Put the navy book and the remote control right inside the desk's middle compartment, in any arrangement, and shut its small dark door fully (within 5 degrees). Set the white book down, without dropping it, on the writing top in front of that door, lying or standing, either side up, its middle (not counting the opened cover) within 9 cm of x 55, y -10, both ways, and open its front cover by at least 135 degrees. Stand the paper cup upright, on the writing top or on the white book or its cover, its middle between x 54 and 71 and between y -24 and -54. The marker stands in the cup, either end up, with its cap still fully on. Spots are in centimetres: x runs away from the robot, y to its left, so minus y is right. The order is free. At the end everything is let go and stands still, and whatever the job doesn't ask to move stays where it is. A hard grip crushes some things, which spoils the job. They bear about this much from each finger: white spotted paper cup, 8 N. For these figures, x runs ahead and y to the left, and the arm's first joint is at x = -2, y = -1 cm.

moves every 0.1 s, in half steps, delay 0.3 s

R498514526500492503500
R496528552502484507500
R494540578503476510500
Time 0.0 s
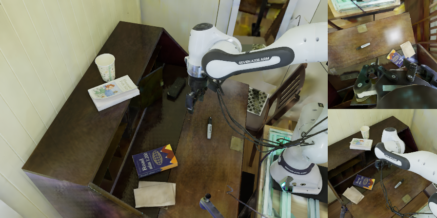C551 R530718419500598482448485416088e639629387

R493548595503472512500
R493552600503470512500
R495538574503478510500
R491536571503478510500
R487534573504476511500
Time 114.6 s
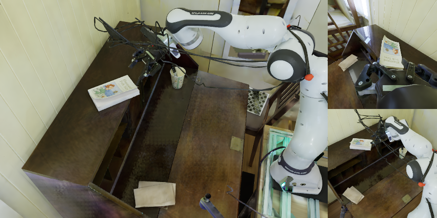C551 R464707458431556454442495581080e601645416

R452518524480516487500
R428526536472524481500
R411536541468526479500
R423532532475520484500
R422532531476520485500
R420530533475520484500
R428534523481516486500
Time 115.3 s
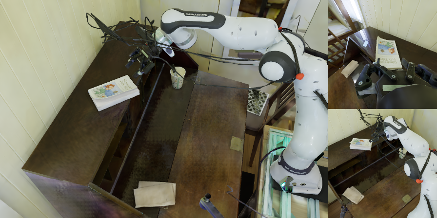C551 R457709462431556454452512587080e596651420

R434540511486512489500
R448544496492506494500
R457546487
R463536482
R467528480
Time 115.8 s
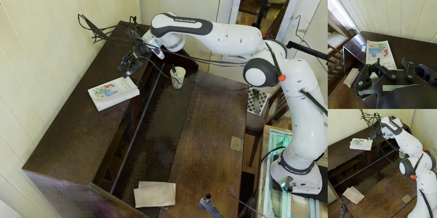C551 R446716467430555454464528589080e587662425

R468516476
R469506472
R471500468504506501500
R472496467504506501500
R489494462504514501500
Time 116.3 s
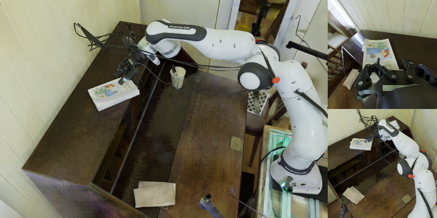C551 R442722462432555452463530588080e583666425

R505492456503520500500
R527490448502528501500
R547490441500532500500
R564494435501536498500
R575498431503536500500
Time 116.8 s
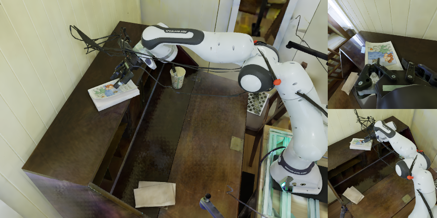C551 R437722457430556456467529590080e583664422

R579504432504534498500
R579510435505532496500
R571510459505522496500
R562508481505514496500
R554496505508506499500
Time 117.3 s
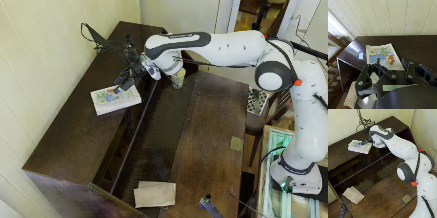C551 R441719447421554470486531594080e590651412

R548484519510502503500
R553466523524492508500
R563450520533484512500
R567452511541478516500
R572458501542474517500
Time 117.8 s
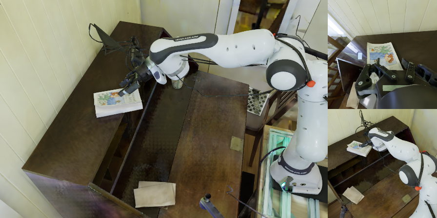C551 R447718445420556476491528596080e595645407

R570474493543474520480
R570486487544474521480
R568494486546474522483
R566498485546474522492
R565496484546474522500
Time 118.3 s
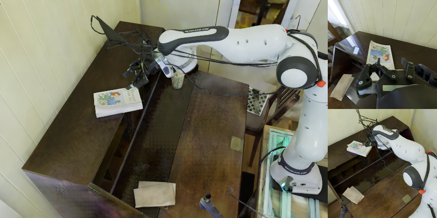C551 R454710449418553478476502597073e602641405

R565496484546474522500
R564494485546476522500
R564494485546476522500
R564498485548478523500
R561500486546478525500
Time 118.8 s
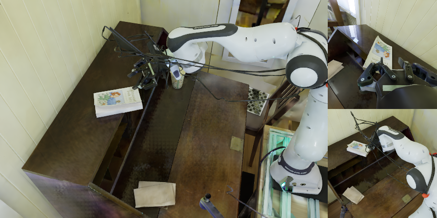C551 R461709448415548479462471588060e608637403

R559506485546480525500
R557510488548482526500
R554516488547486528500
R553520490548488529500
R550526490547490531500
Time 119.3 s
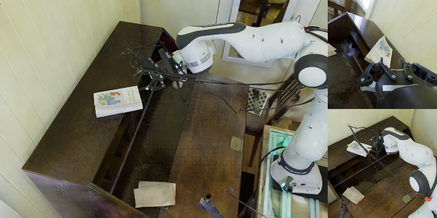C551 R467709446411541478456442569060e612635401

R549528492547492531500
R546534492549496532500
R544536495548498533500
R542540494549500535500
R540542497546500532500
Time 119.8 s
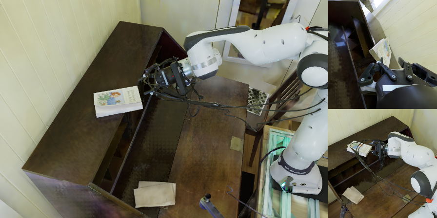C551 R472713444407530479464419545060e614634400

R533536502535502524500
R529534504532504521500
R524530505528504519500
R524530505527504518500
R524530505525504516500
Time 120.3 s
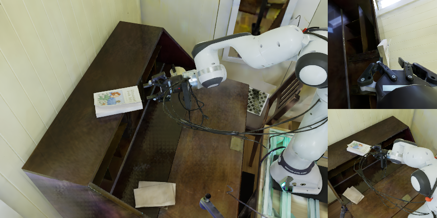C551 R476718442403516482480404522060e614635401

R522530507524506515500
R522530507522506514500
R522532507522506514500
R520526507517506510500
R518522509512508507500
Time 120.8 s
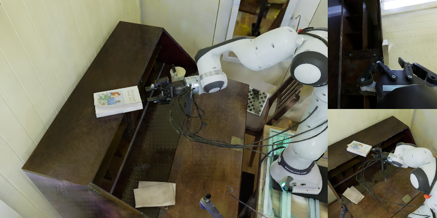C551 R477721441402507482491401508060e612636404

R516516509509508502500
R516512509507508500500
R516510509507508500500
R516510509504508501500
R515508506503506500500
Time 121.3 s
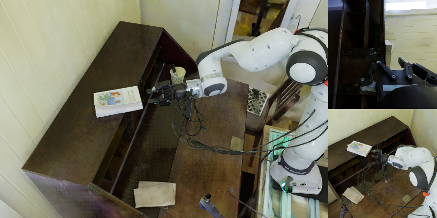C551 R478724441402503482496400502060e610637406

R512506501
R507500498
R504494495
R502492494
R501494496
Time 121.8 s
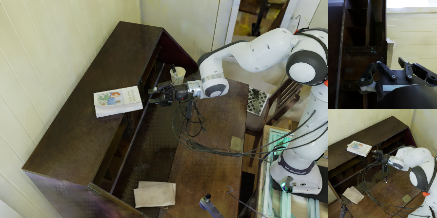C551 R479726443401503485496400501060e611637406

R502496497
hold
hold
hold
hold
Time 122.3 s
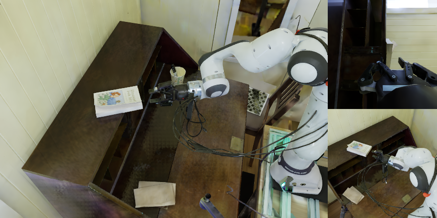C551 R480725442401503485497400500060e611637405

hold
R479502504500492500500
R461502508500482500500
R461502508500482500500
R452508511498484499500
R448514509498486499500
R455516506498488499500
R456516502498490499500
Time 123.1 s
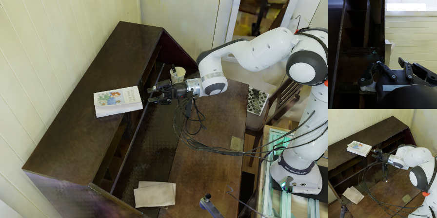C551 R478723442402503481498400499060e610637406

R460516500498492496500
R461514498498492496500
R468514499498492496500
R469514502498494496500
R469516502498496496500
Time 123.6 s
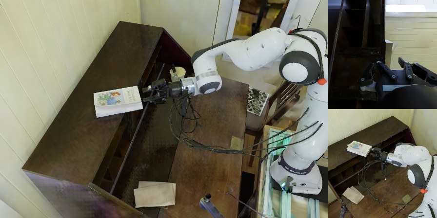C551 R472723443403502478498400499060e607639408

R466516499499496494500
R467516500499496494500
R470516503499496494500
R475518506499498494500
R480520507499498494500
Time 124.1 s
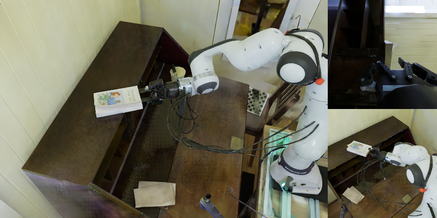C551 R469723441403501476499400500060e605640409

R481520506499498494500
R482518507499498494460
R484516505499498494460
R489510504501498496460
R495506504501498498460
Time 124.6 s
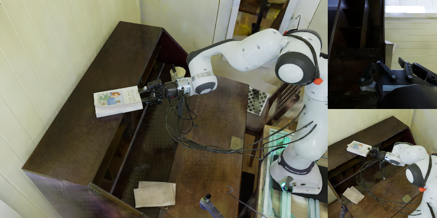C551 R468723441403501476499400500059e604641410

R500502503500500500462
R503500502500500500471
R506504502500500500475
R506504502500500500475
R506504502500500500475
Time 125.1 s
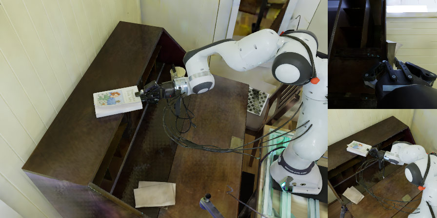C551 R465725442403503475497400500026e602642411

R506504502
R504504501
R504504501
R504504501
R504504501
R504504501
R504504501
R506504499
R506504499
R504504498
R504502498
R504502498
R504502498
R502502497
R502502497
R502502497
hold
R502482497
R504462498
R517454498
R528444499501502498490
R552444497
R574446495501504498490
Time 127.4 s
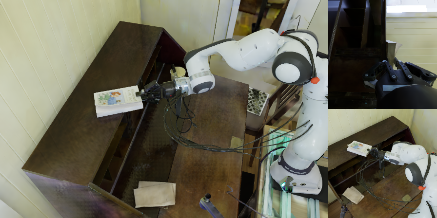C551 R466725442403503475497400500026e603642411

R562448494
R572450494501502498490
R579450492500502500490
R589452492500502500490
R569454492
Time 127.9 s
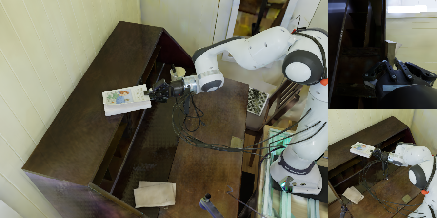C551 R476723443403506477494400499026e610638407

R573454490500502503490
R577454491500502503490
R587454491502502501490
R570456493
R573458493502502501490
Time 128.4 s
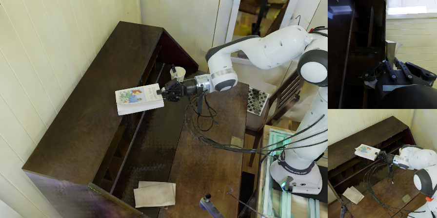C551 R491722443403509479491400499026e619633401

R578460493
R575462494499502502490
R577480498498502499490
R574496501501504496490
R549484502
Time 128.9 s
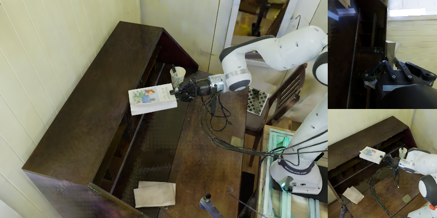C551 R505722442403511481489401498026e628630395

R530490507503502500490
R517502510506500499490
R509506514506500499490
R504522521507502498490
R499536524508502496490
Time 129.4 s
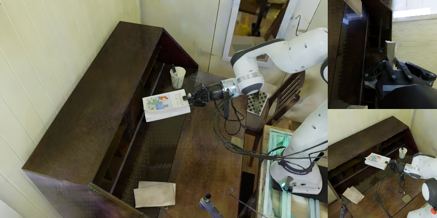C551 R519731441403518482482402500025e632630393

R497548528508500493490
R490528527508500496490
R489532532508500496490
R488536533508500496490
R488546536509500494490
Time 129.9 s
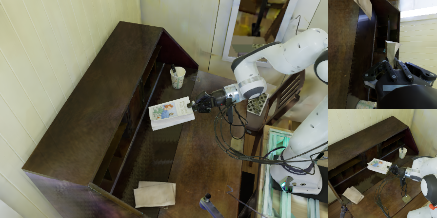C551 R525744440405526482474404499025e629630396

R481526538510500497490
R478532539508500499490
R477532540508500499490
R474522541507500500490
R470522540508500503490
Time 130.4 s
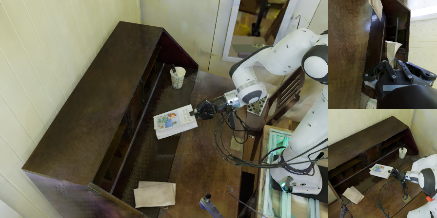C551 R529758440408534482466406498025e623633403

R467516540506500505490
R464504538508502506490
R464500538507502508490
R462494537507502510490
R461492538507504510490
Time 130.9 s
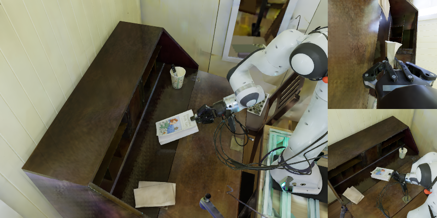C551 R531768441410538481462408497025e618636410

R461484538506504512490
R461484538506506512490
R462488537506506509490
R462494537506506509490
R465498536506504509490
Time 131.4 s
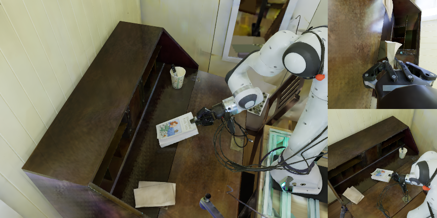C551 R531772441410539480461408496025e615638413

R465498536506504509490
R468496536505504506490
R468494536506504505490
R468492536506504505490
R469492534506504505490
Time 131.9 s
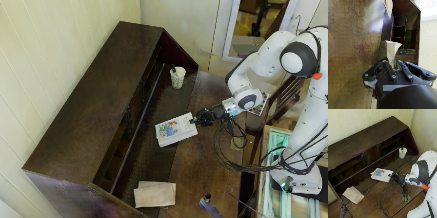C551 R530773441409537481463407496025e614639415

R469492534506504505490
R472492531505504504490
R477492520505504504490
R486490509
R491490498
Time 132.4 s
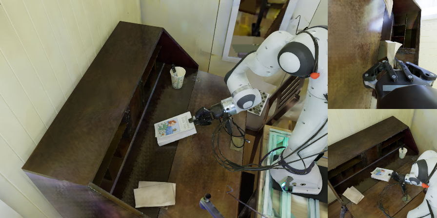C551 R529774444409536482464407495025e613640416

R495490494
R498492493
R499492494
R501492496
R501492498
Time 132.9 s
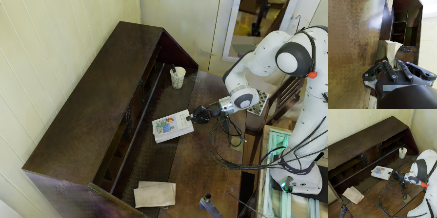C551 R526774446408535484465406494025e611641417

R503492500
R503492500
R504492498
R504494498
R504496495
R504498495
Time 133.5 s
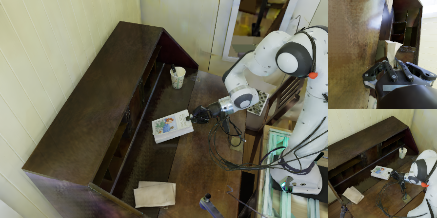C551 R526773446408535484465406494025e612641417

R502500497
hold
hold
hold
hold
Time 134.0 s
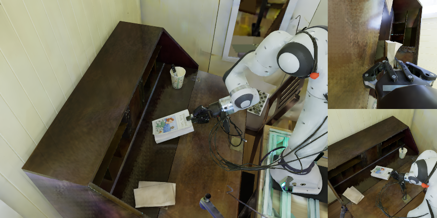C551 R526773445408535484465406494025e612640416

R502512501500500497517
R503522502499500494517
R503534502499500492517
R504544501500500490510
R506554502501500488500
R504560501501498488500
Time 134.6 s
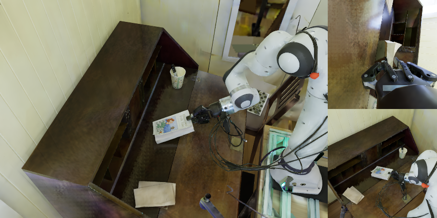C551 R526773445408536484465407494036e612640416

R503554500500498490500
R500554503502498491500
R499554504502498491500
R498554506504498491500
R498548506503496492500
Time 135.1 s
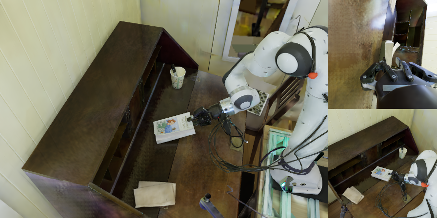C551 R528777445409539485461408495043e611641417

R496548505503496492500
R498548506505496494500
R499550504506496492500
R498548503505496494500
R498544503505496494500
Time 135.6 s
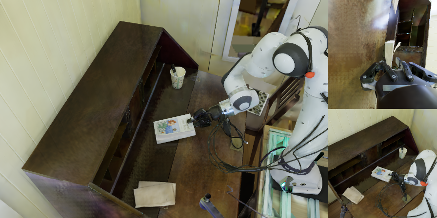C551 R528780445410542485458409495043e609642418

R496538505504496495500
R496536505504496495500
R496532505504496495500
R498532503504496495500
R498528503
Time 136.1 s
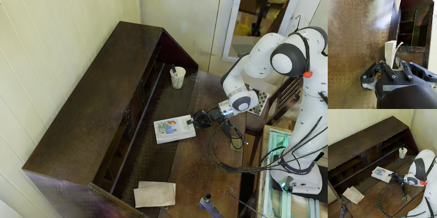C551 R529783445411543485457410495043e608643420

R497522500
R497512500
hold
hold
hold
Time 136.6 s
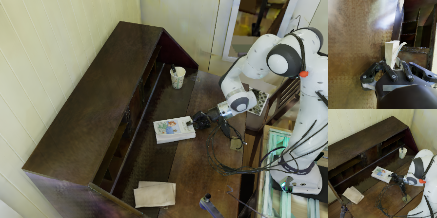C551 R528786446412545484455411493042e606645421

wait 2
R516496502
R529492504
R542490507
R554486508
R557468508502496494500
R555448504503492490500
R546422499503488480500
R538400493502486471500
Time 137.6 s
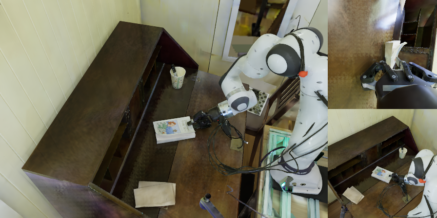C551 R530787447413546483455411492042e607645421

R528402483499486462460
R517412470498488456460
R511436458497490450460
R508456453495492446470
R505474454497496445480
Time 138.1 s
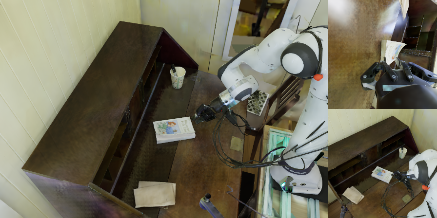C551 R535778449423560477442420484035e614638412

R500482457498498446489
R487488460504504448500
R480494460509508449500
R471498458514512455500
R470502460516514462500
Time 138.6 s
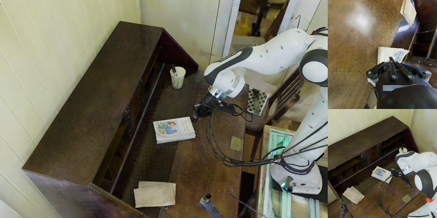C551 R533771442450582472420444478000e619633401

R477504468514514471500
R485508476511512476500
R491512486510512480500
R496514492508512483500
R498516493506510485500
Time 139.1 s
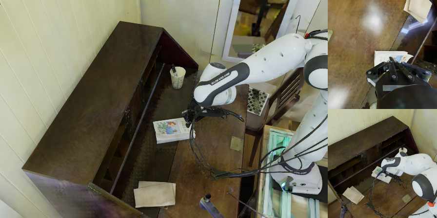C551 R525770434471594483408467477000e617633397

R500516493504508485500
R500514493504508485500
R499514494504508485500
R500512493505508486500
R506512495502508487500
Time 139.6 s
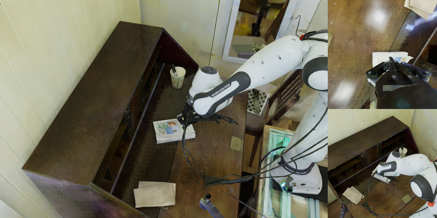C551 R521770431477597490405476478000e615633397

R513512500500506490500
R516510505499506492500
R520510507498506493500
R521510506498504493500
R522510507498504493500
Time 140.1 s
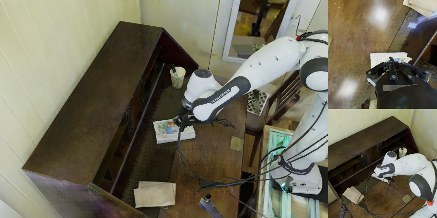C551 R518771429481598493404480479000e613634397

R521508506499504494500
R518506503499502494500
R516502499
R511500498
R507498498
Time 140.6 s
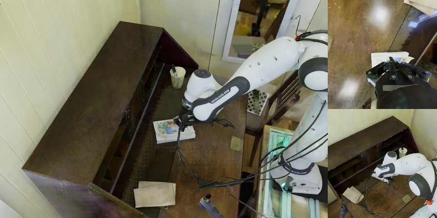C551 R519772430482598493404481481000e613634397

R506498499
R504496498
R503496500
R503496500
R503496500
